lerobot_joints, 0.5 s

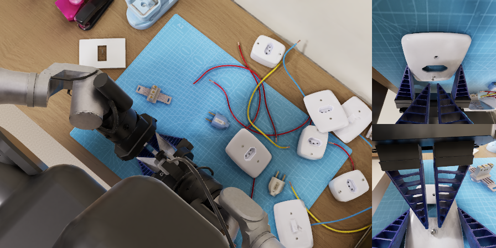R joints -43 -31 91 -86 11 -6 -45, 197 138 10, 1 91 -42, 100 -1 0, 84. L joints -7 62 -42 -123 64 49 -45, 195 120 36, 3 -50 -87, 100 5 1, 14. Camera 152 -17 1127, 14 11 -98, 64 -77 0
{"right_j1.pos": -43.4, "right_j2.pos": -30.7, "right_j3.pos": 90.6, "right_j4.pos": -86.3, "right_j5.pos": 11.4, "right_j6.pos": -5.7, "right_j7.pos": -45.2, "right_grip.pos": 81, "left_j1.pos": -7.4, "left_j2.pos": 62.1, "left_j3.pos": -41.8, "left_j4.pos": -123.0, "left_j5.pos": 63.6, "left_j6.pos": 49.2, "left_j7.pos": -44.9, "left_grip.pos": 13}

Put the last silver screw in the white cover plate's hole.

{"right_j1.pos": -43.4, "right_j2.pos": -30.7, "right_j3.pos": 90.6, "right_j4.pos": -86.3, "right_j5.pos": 11.5, "right_j6.pos": -5.7, "right_j7.pos": -45.2, "right_grip.pos": 66, "left_j1.pos": -7.6, "left_j2.pos": 59.7, "left_j3.pos": -43.3, "left_j4.pos": -120.7, "left_j5.pos": 61.6, "left_j6.pos": 48.7, "left_j7.pos": -44.6, "left_grip.pos": 0}
